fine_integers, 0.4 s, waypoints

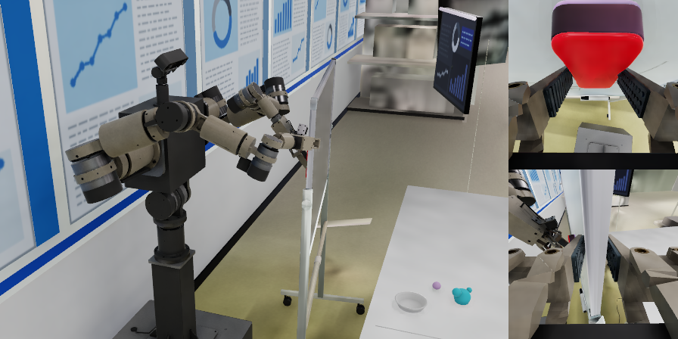R 532 -12 506, 12 96 -27, 99 -13 -2, 22. L 478 146 379, 59 8 -80, 14 -99 0, 50. Camera 935 -1682 1036, -32 88 -34, 94 34 0
53197,-1156,50562,-15244,-13120,-11372,2152,47790,14624,37948,-29324,-2091,-9786,4970

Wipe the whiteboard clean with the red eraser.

53193,-1135,50560,-15250,-13114,-11358,1482,48151,12037,37385,-29301,-2047,-9797,4547
